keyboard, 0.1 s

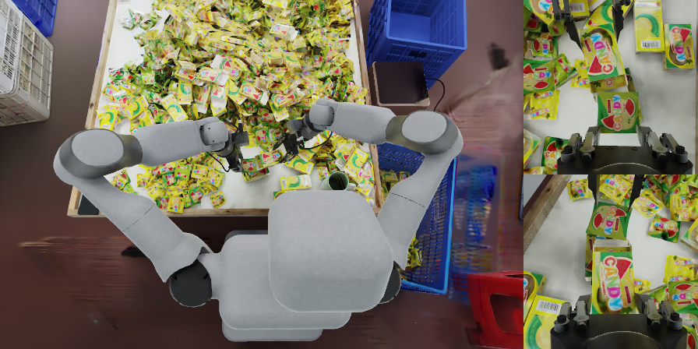R 58 1139 435, -48 86 -17, -34 0 94, 55. L -71 1113 391, 26 97 1, 11 -2 -99, 47. Camera 1214, 0 95 30, 100 0 0

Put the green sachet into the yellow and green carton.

R> x41 L> d3 w1 q1 x44
